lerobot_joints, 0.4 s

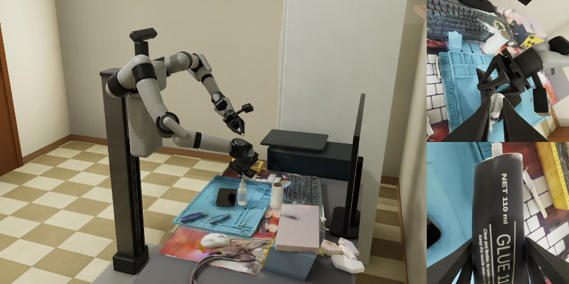R joints -33 16 -35 -65 -37 -55 -71, 452 2 85, -20 48 -85, 36 85 40, 48. L joints -19 84 -49 -137 94 -2 0, 407 109 217, 65 -65 -40, -30 -70 64, 12. Camera 900 -1663 843, -31 89 -34, 94 33 0
{"right_j1.pos": -33.0, "right_j2.pos": 16.2, "right_j3.pos": -34.8, "right_j4.pos": -65.2, "right_j5.pos": -36.6, "right_j6.pos": -55.0, "right_j7.pos": -71.3, "right_grip.pos": 54, "left_j1.pos": -18.7, "left_j2.pos": 84.4, "left_j3.pos": -48.5, "left_j4.pos": -137.2, "left_j5.pos": 94.4, "left_j6.pos": -2.3, "left_j7.pos": -0.2, "left_grip.pos": 14}

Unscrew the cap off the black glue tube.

{"right_j1.pos": -35.2, "right_j2.pos": 13.1, "right_j3.pos": -38.0, "right_j4.pos": -63.8, "right_j5.pos": -42.5, "right_j6.pos": -57.4, "right_j7.pos": -74.8, "right_grip.pos": 7, "left_j1.pos": -18.8, "left_j2.pos": 84.7, "left_j3.pos": -48.5, "left_j4.pos": -137.6, "left_j5.pos": 94.6, "left_j6.pos": -2.2, "left_j7.pos": -0.6, "left_grip.pos": 0}
